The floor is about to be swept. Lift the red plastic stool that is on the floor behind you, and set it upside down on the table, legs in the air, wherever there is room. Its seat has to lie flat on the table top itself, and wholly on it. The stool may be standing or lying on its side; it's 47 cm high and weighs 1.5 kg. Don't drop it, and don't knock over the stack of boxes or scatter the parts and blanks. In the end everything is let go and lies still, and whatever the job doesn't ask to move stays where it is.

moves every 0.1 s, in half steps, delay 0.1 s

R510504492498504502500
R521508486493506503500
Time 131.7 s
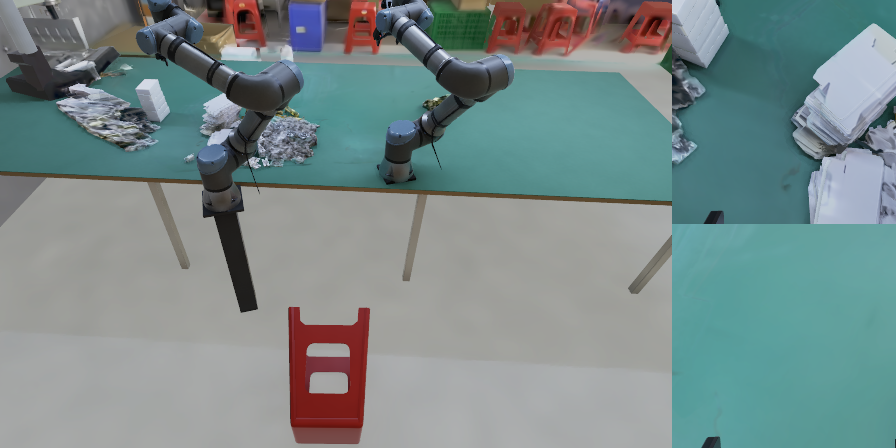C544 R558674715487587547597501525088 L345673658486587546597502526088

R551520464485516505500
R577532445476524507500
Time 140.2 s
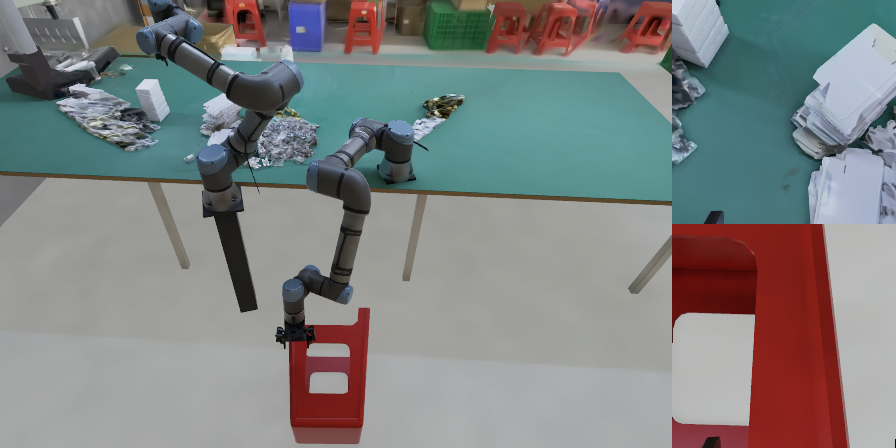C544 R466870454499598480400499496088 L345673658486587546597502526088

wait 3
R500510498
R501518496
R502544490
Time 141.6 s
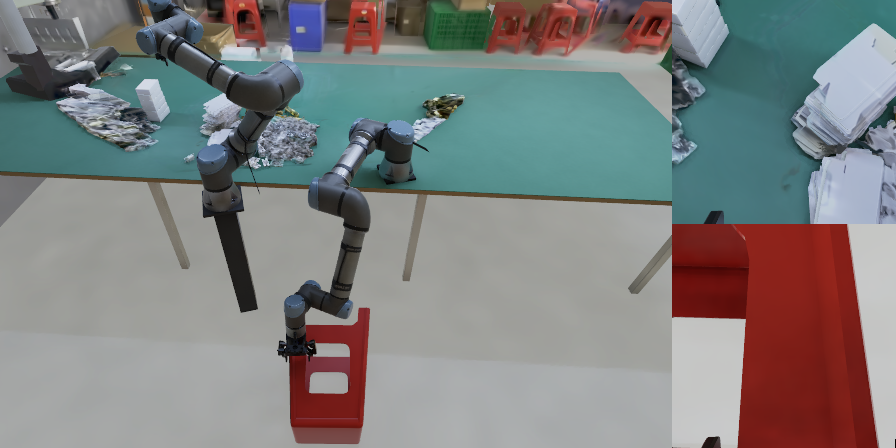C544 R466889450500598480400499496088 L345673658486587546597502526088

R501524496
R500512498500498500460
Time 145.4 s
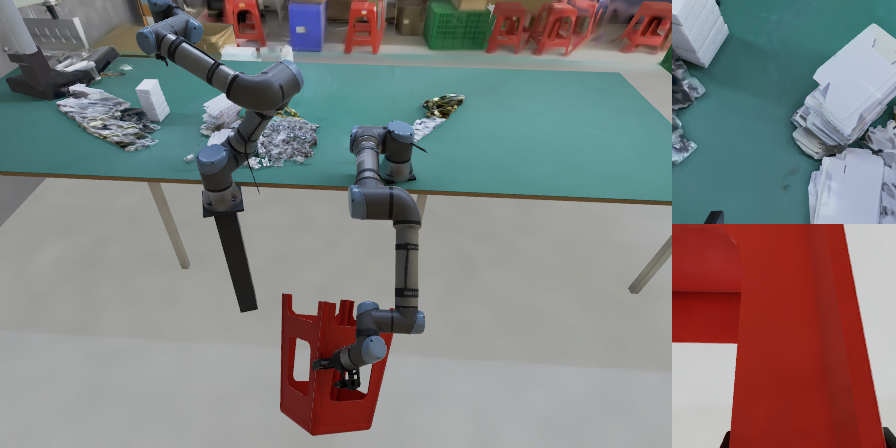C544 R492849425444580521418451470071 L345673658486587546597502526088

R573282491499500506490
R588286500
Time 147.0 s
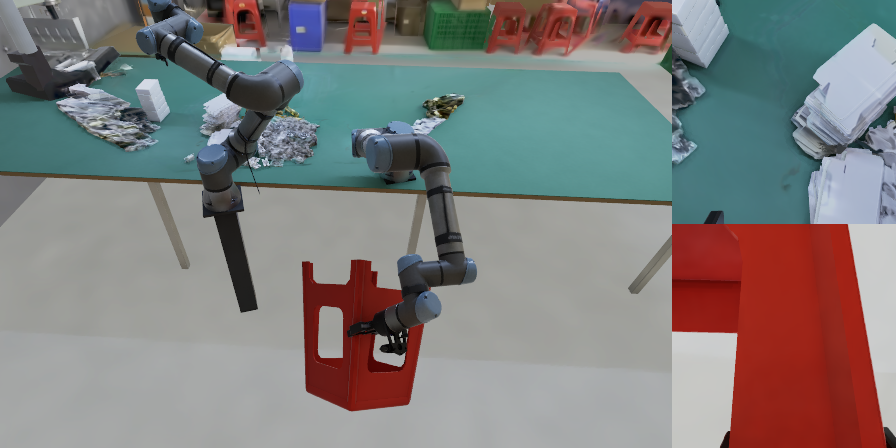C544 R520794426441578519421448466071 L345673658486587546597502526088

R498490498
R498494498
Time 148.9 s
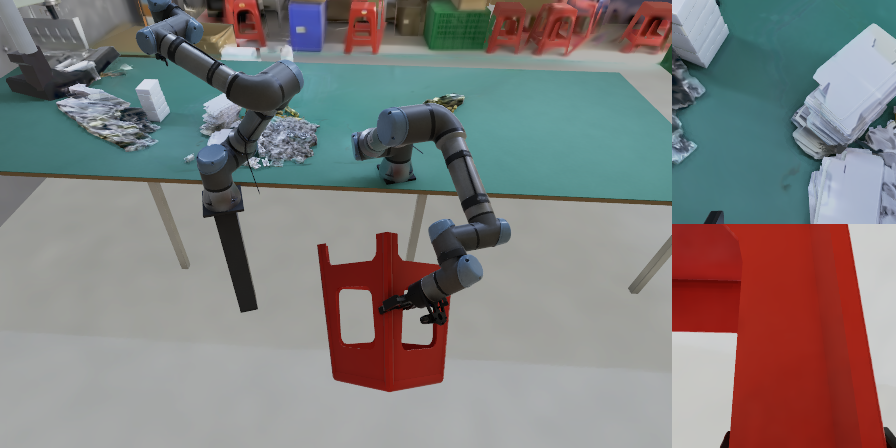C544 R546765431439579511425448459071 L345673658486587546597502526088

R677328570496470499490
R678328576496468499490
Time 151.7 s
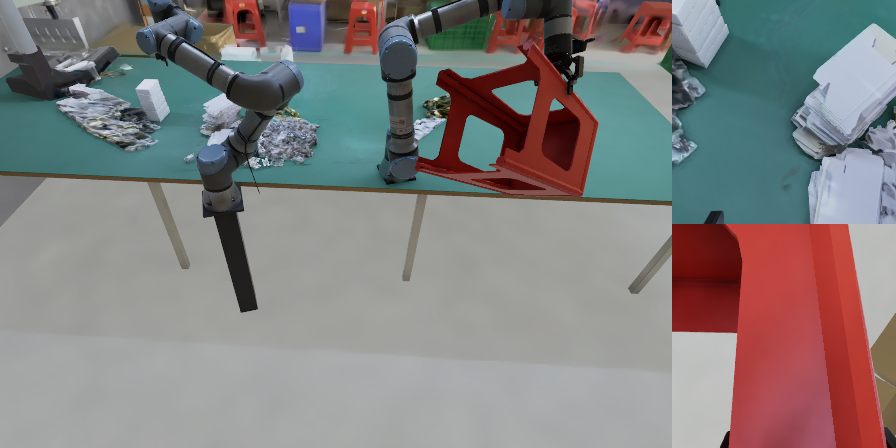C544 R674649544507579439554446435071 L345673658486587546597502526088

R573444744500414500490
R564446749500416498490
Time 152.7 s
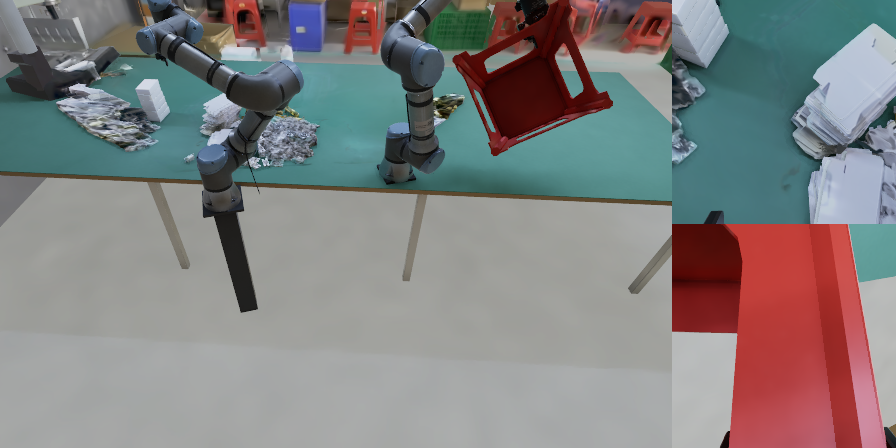C544 R688635622552579467584446503071 L345673658486587546597502526088

R453484760502426500490
R443486758502426500490
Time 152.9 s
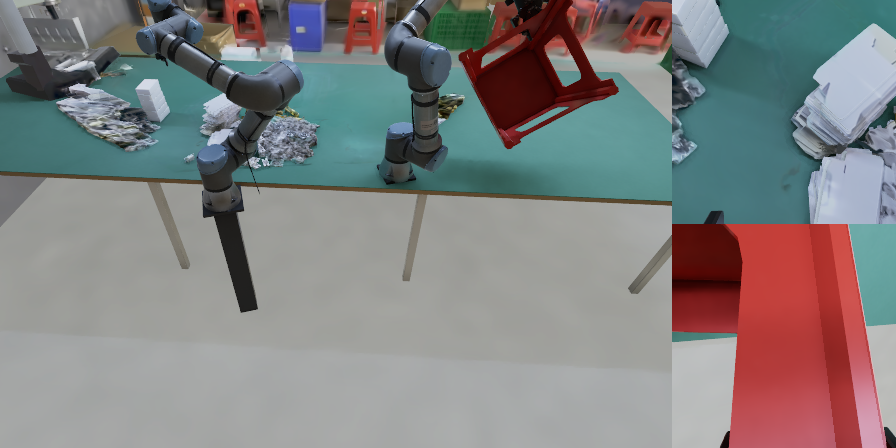C544 R687634638556579476583446516071 L345673658486587546597502526088

R432490755502426500490
R422492753502426500490
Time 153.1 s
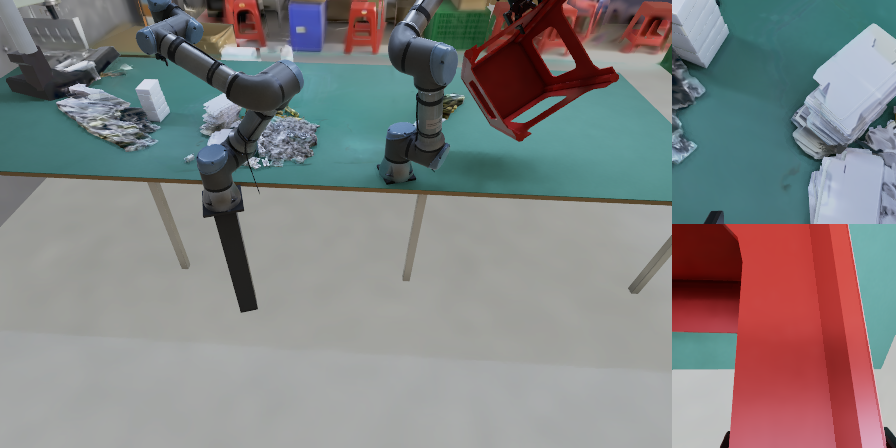C544 R684633653559579485579446528071 L345673658486587546597502526088

R413496749500424500490
R403498747500424500490
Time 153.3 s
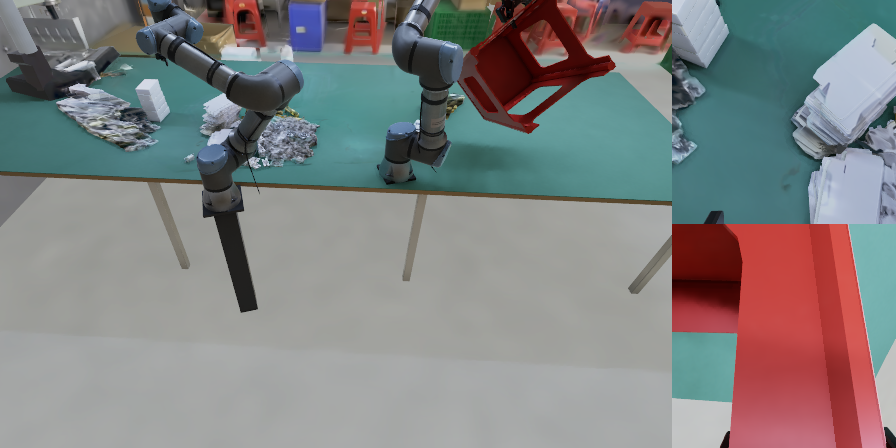C544 R680633668561579494574446540071 L345673658486587546597502526088

R391502743500424500490
R384506739500422500490
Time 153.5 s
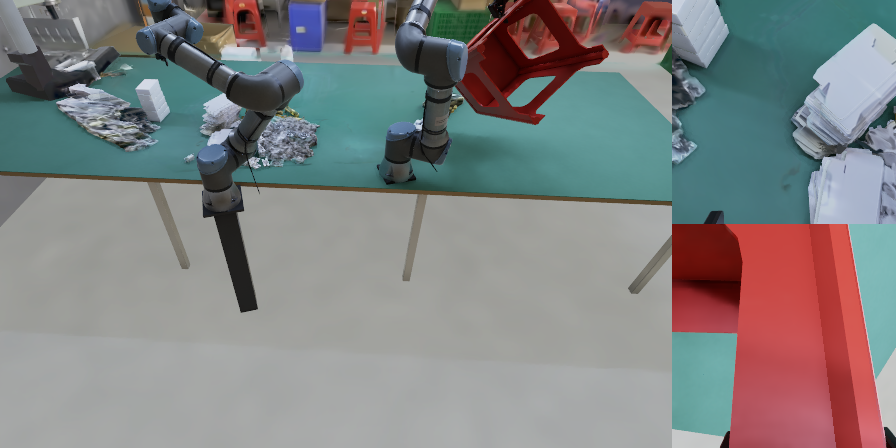C544 R674633683561579504567446551071 L345673658486587546597502526088

R375510735500422500490
R367514732500420500490
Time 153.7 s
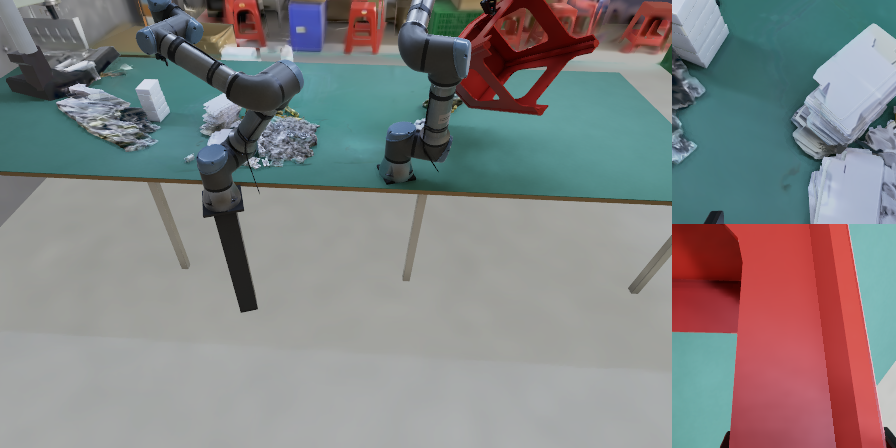C544 R668633697560579514558446561071 L345673658486587546597502526088

R358518726500420500490
R351522720500420500490
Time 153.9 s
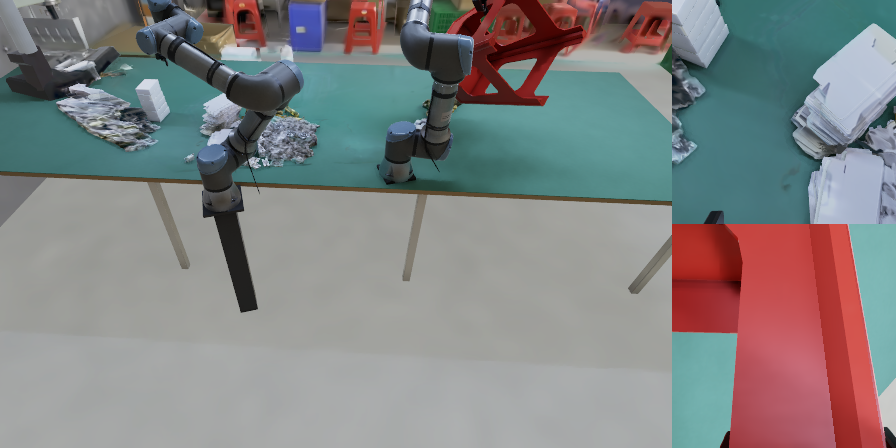C544 R660633711556579523547446570071 L345673658486587546597502526088

R342528714500420500490
R336532707500420500490
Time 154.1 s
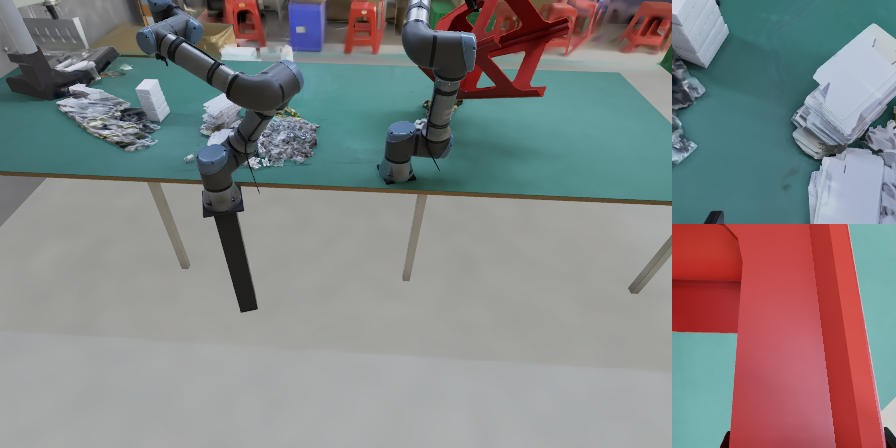C544 R651635724552579532535446577071 L345673658486587546597502526088

R327540699502418500490
R321544691502418500490
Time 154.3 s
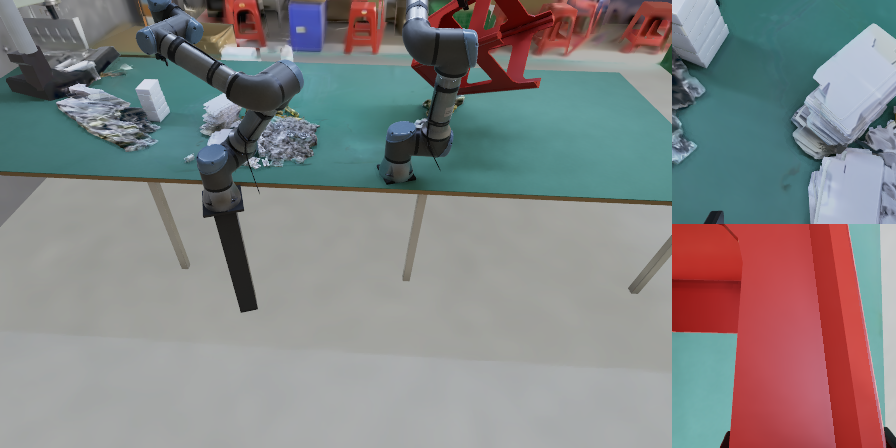C544 R642636736546579540521446582071 L345673658486587546597502526088

R313554677502420500490
R310562666500422500490
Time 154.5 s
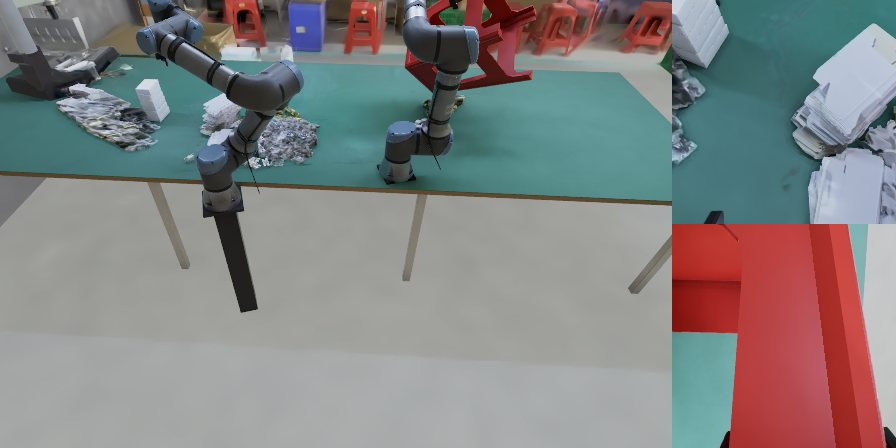C544 R632639748538579548507446584071 L345673658486587546597502526088

R314570645500426500490
R322578626500432500490
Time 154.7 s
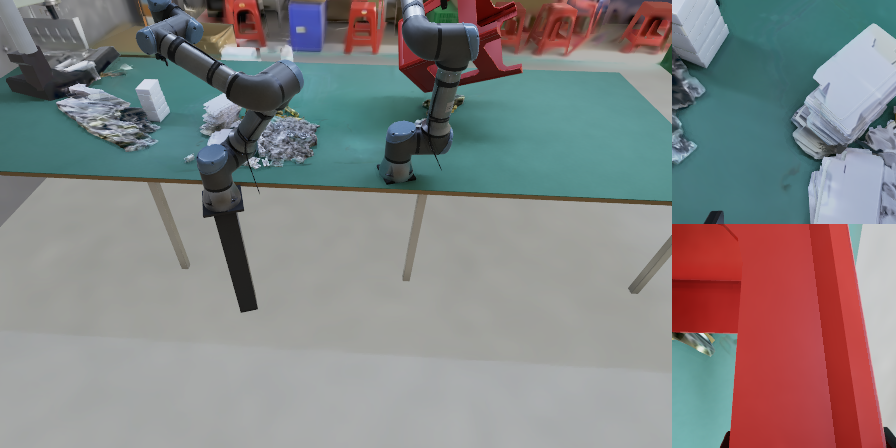C544 R620642758530579553494446584071 L345673658486587546597502526088

R340580601500442500490
R356582580500450500490
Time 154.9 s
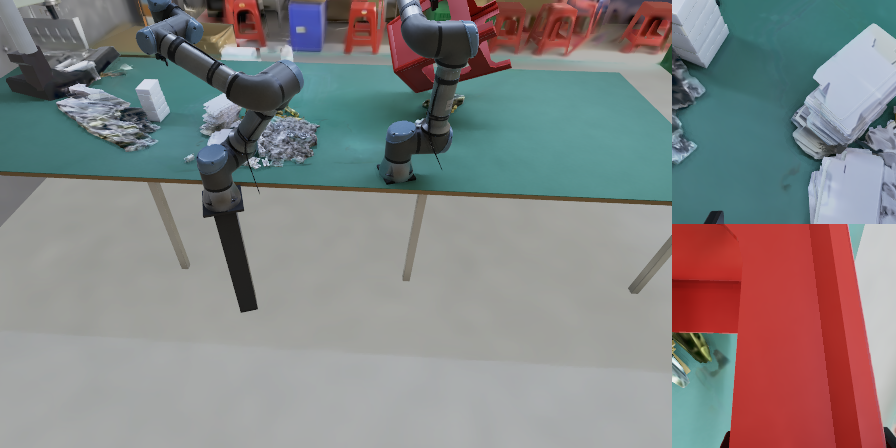C544 R610647766522579557481446582071 L345673658486587546597502526088

R384576557500460500490
R405568541500468500490
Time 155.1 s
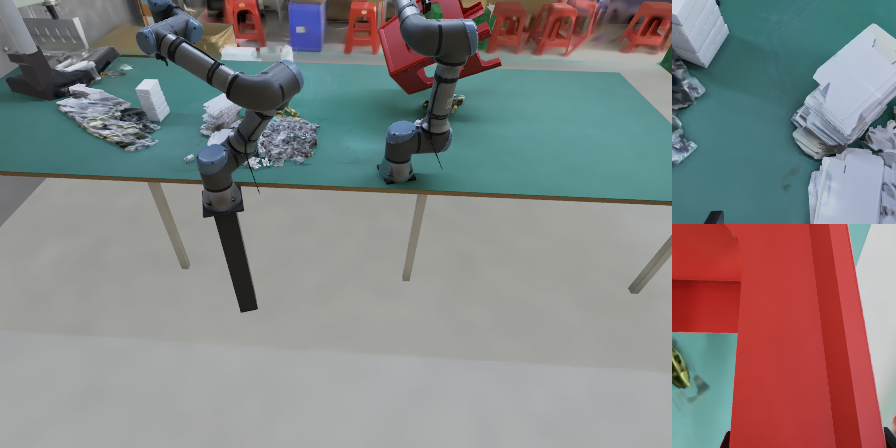C544 R601652771515579559473446580071 L345673658486587546597502526088

R431556526500476500490
R447546517500482500490
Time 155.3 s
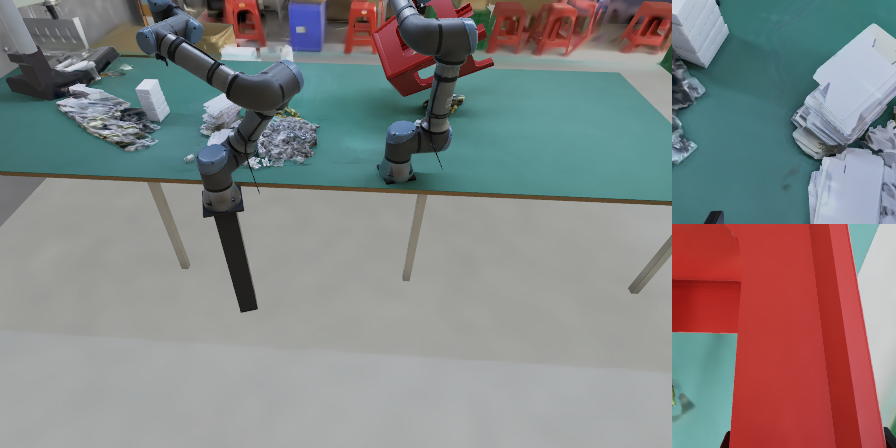C544 R595656774511579560467446577071 L345673658486587546597502526088

R465532511502490500490
R478520508502494500490
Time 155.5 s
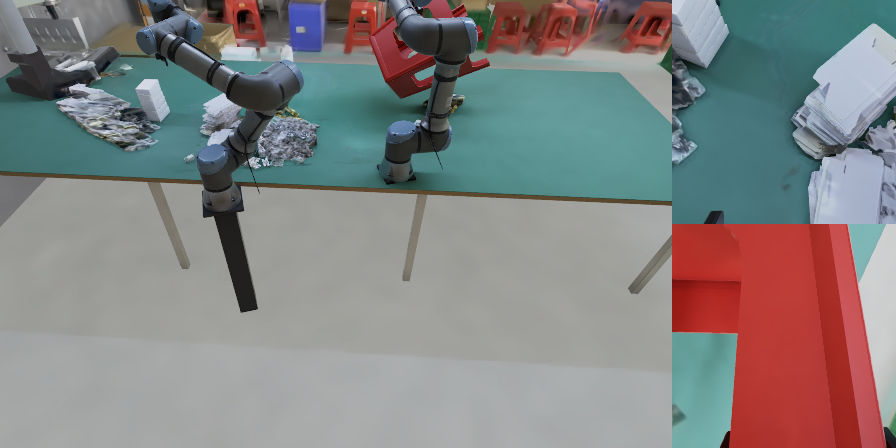C544 R592659775509579560464446576071 L345673658486587546597502526088

R487512505
R493506505
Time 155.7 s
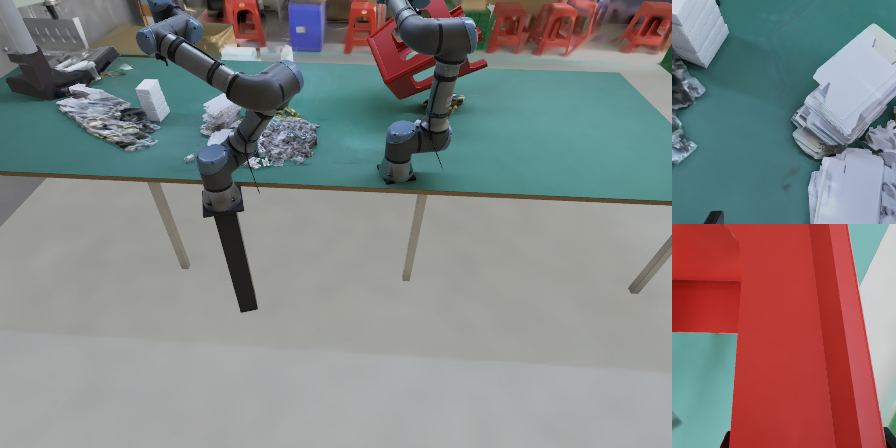C544 R590660775508579561463446576071 L345673658486587546597502526088

R495502503
hold
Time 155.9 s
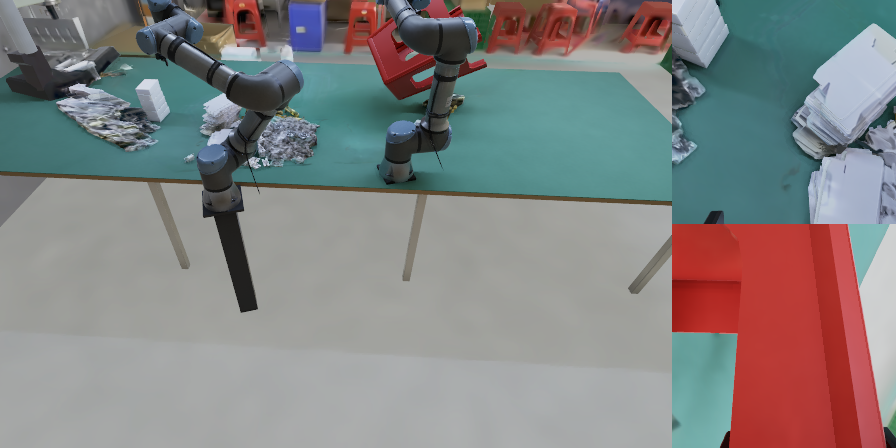C544 R590661775508579561462446575071 L345673658486587546597502526088

hold
hold
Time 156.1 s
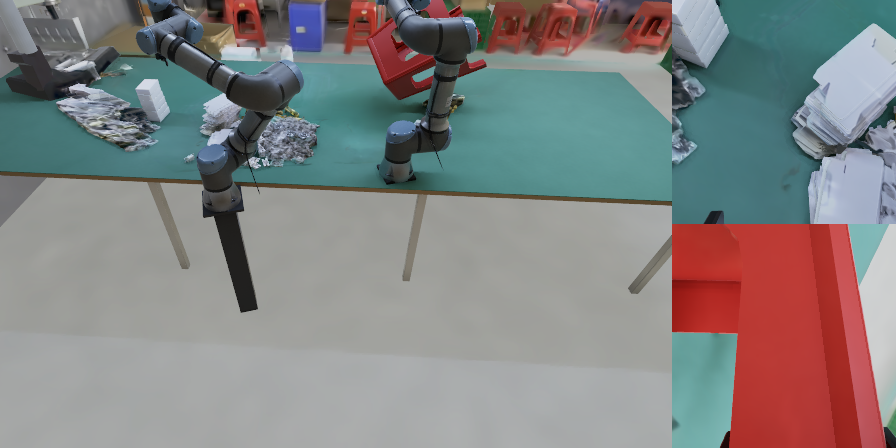C544 R590661775508579561462446575071 L345673658486587546597502526088

hold
hold
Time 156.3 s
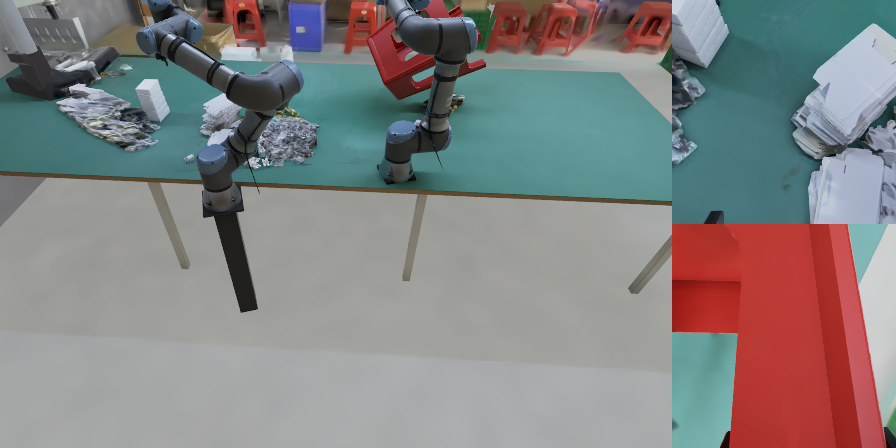C544 R589661776508579561462445575071 L345673658486587546597502526088

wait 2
R499504504498500500490
R494510509
R483522523495500495490
R472532535493500492490
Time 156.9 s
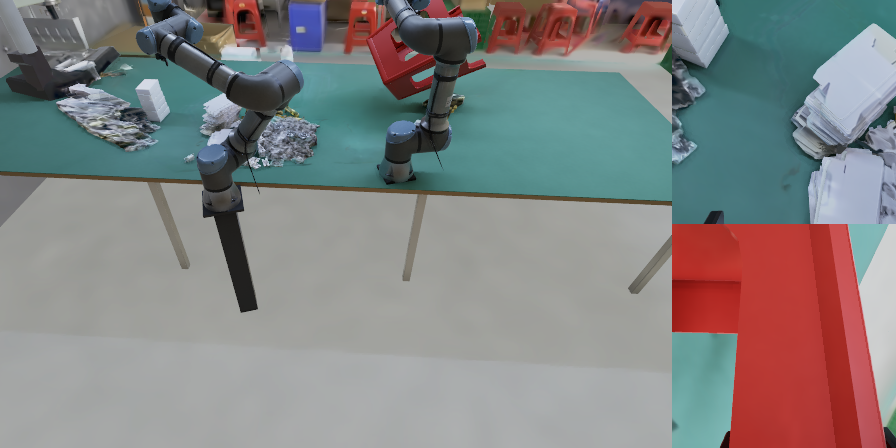C544 R589661776508579561462446575071 L345673658486587546597502526088

R449542548491498486490
R428550560489498483490
